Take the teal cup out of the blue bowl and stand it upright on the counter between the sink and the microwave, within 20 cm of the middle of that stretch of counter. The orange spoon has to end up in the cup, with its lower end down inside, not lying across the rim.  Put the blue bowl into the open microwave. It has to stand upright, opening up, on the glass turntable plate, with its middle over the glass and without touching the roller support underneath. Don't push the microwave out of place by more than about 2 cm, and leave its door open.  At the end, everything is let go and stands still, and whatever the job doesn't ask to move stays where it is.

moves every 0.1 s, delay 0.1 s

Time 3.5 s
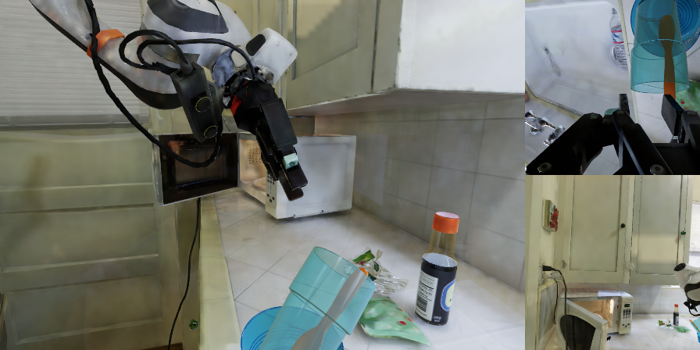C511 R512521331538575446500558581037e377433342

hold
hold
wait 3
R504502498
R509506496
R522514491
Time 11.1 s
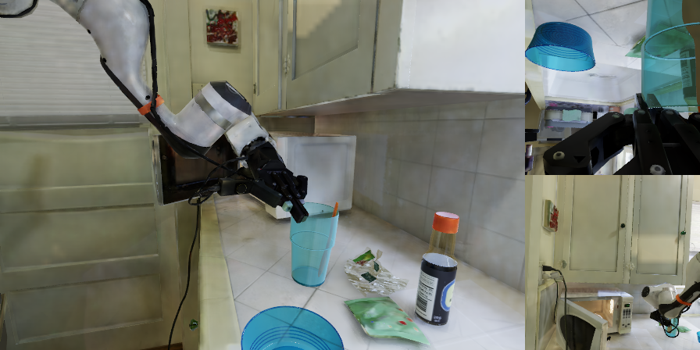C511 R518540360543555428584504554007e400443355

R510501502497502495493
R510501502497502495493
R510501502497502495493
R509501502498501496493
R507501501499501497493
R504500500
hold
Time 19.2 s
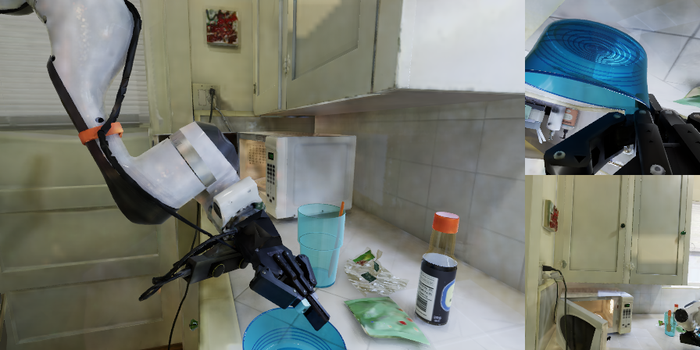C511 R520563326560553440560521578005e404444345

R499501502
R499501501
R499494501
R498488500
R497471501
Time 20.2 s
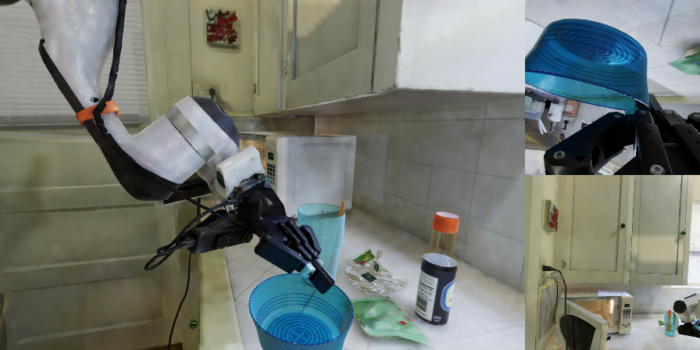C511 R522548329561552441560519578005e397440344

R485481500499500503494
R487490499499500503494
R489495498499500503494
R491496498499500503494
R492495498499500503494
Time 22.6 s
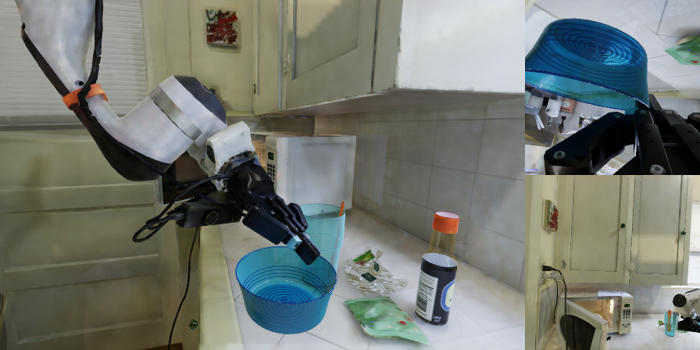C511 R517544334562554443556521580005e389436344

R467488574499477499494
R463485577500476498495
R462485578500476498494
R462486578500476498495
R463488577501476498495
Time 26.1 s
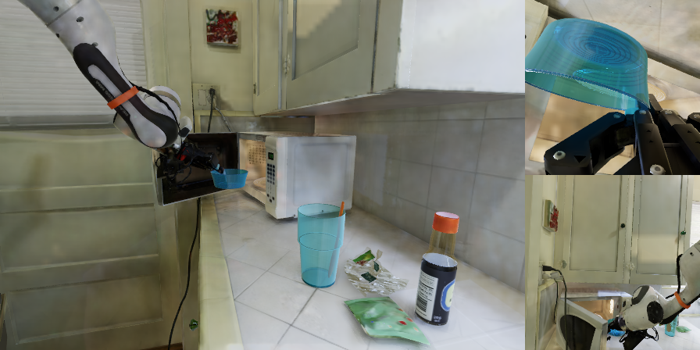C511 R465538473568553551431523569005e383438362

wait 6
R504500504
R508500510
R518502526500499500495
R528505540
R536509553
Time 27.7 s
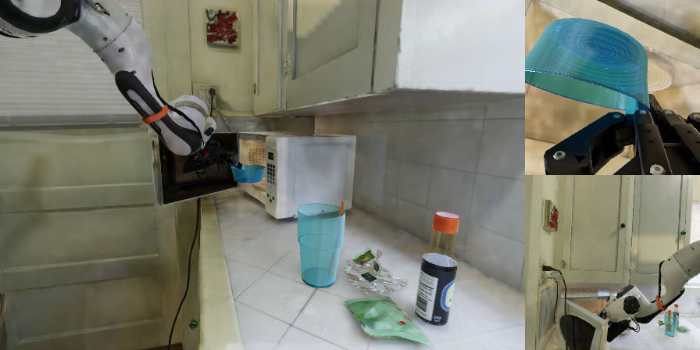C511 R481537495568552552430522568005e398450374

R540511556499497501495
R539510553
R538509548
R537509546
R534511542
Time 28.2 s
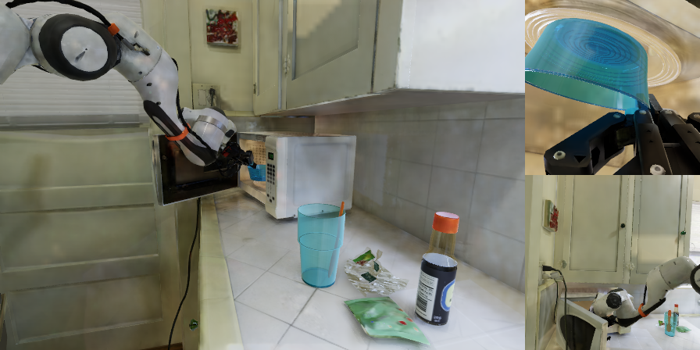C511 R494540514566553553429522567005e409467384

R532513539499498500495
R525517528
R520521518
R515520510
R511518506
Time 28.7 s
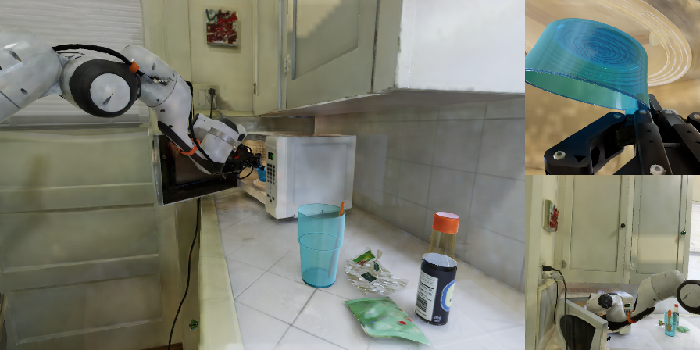C511 R500545523565553554427522565005e413480390

R508511503
R507506502
R507504500
R506504500
R506504499
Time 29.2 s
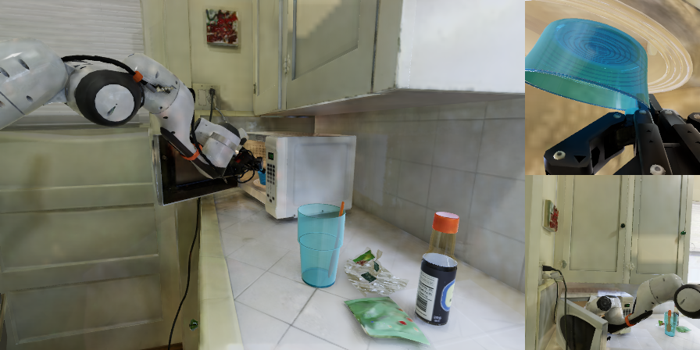C511 R501547524565553555428522565005e414483392

R506504499
R505504499
R504504499
R503504499
R502504499
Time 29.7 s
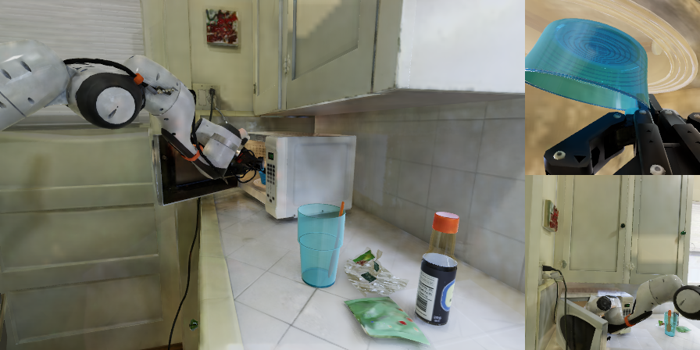C511 R502547524565553554428523565005e414484392

R501503498
R500503498
R500503498
R500503498
R500503498
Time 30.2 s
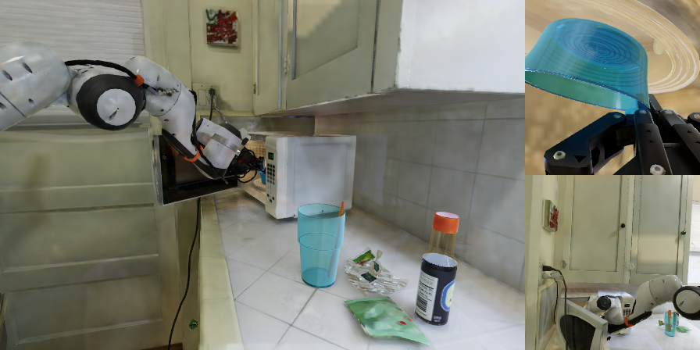C511 R503547524565553554427522565005e414485392

R500503498
R500503498
R500503498
R500503498
R500503498
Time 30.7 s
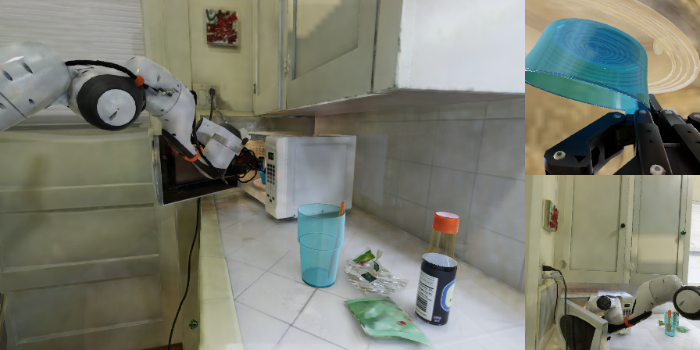C511 R503547524565553554428522565005e414485392

R500503498500500500531
R500503498500500500531
R499503498500500500528
R499495501501500500519
R498489502501500499510
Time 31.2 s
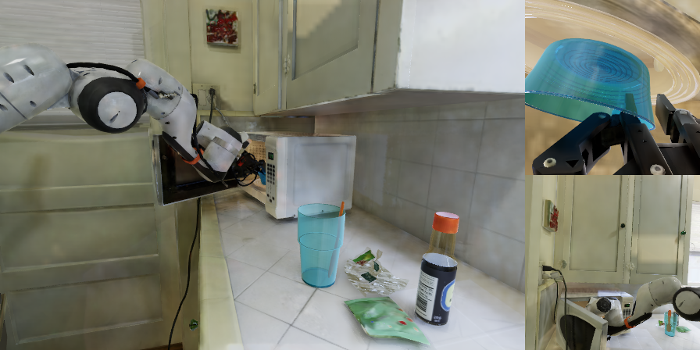C511 R503551523565555553428522565035e415486392

R498487503
R498488503
R498490502
R498494501
R499498500
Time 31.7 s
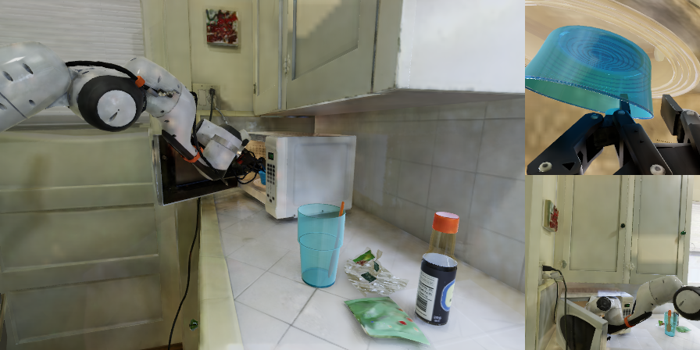C511 R503548524565553554428522565036e414485392

hold
R500502499
R495496495
R491490491
R482479481
R475468471
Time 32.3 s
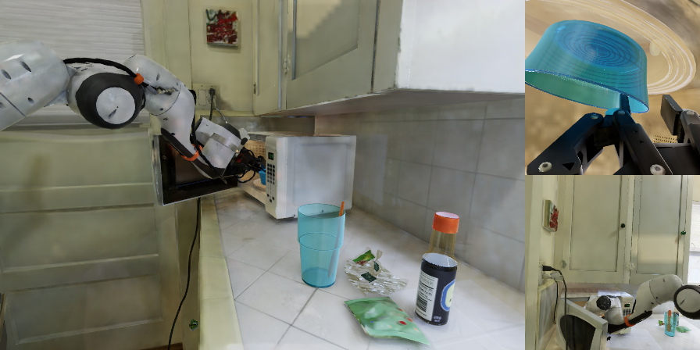C511 R501546524565554554428522566036e413482391

R469467450499501499518
R465469432499501499518
R462477416499501500534
R461484406498502501524
R463490410498502502527
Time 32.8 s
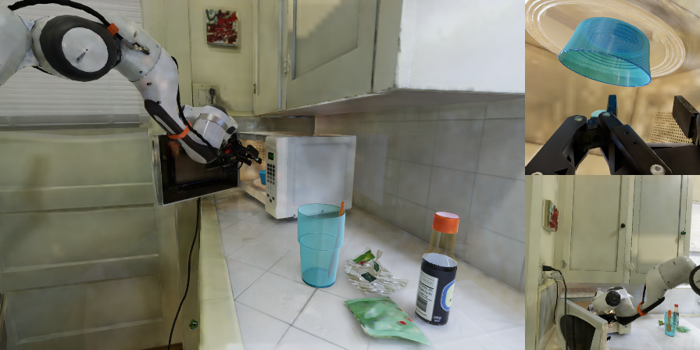C511 R492535507567551553430523567066e405461381

R464492420498501502518
R469494440499500502513
R475496457
R482498475
R487500488
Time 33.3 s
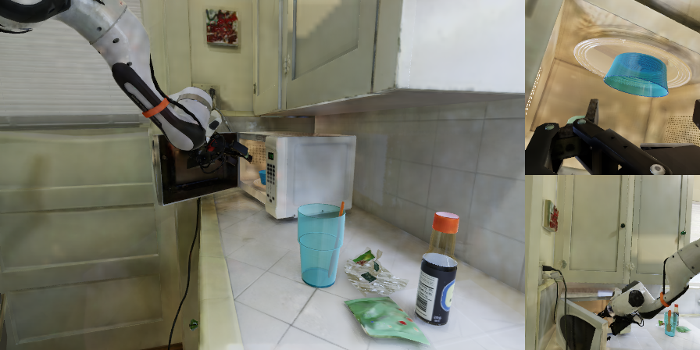C511 R484532485568553550432522569088e395446370

R491501496
R494501500
R496500501
R496499501
R497499501
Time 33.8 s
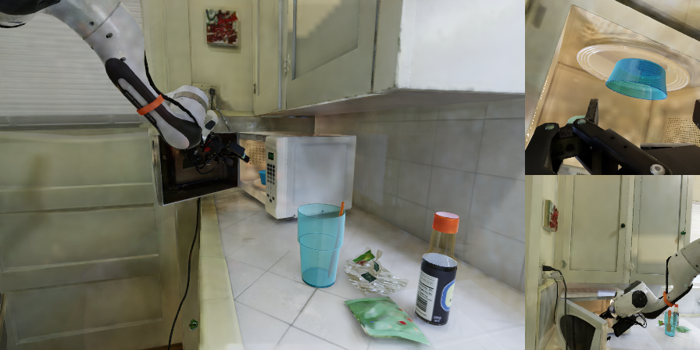C511 R482533484568553550431522569088e393444368

R498498501
R499498501
R499499502
R499499502
R499500502
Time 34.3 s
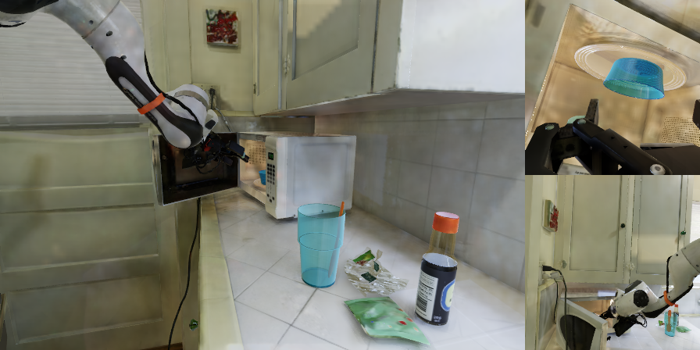C511 R482532484567553552430522568088e393444368

hold
hold
hold
hold
hold
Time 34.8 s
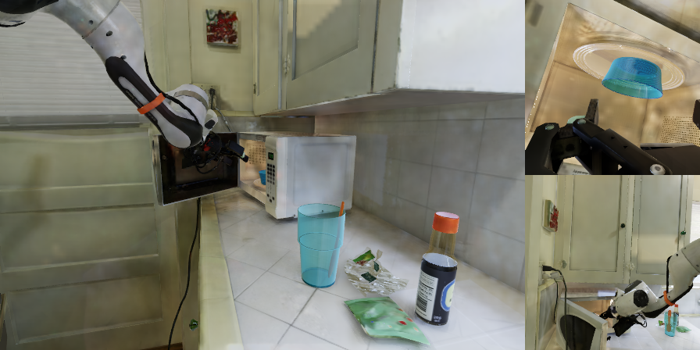C511 R481532484567553552430522568088e393444368

hold
hold
hold
hold
hold
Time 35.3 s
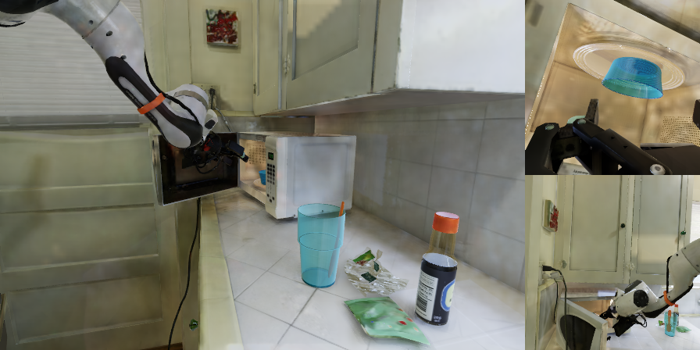C511 R481532484567553552430522568088e393444368

hold
hold
hold
hold
hold
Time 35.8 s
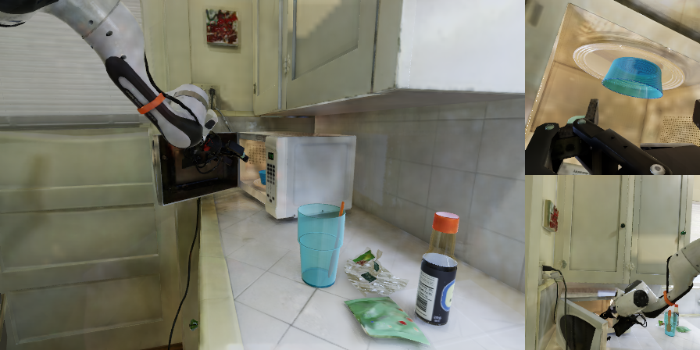C511 R481532484567553552430522568088e393444368

done
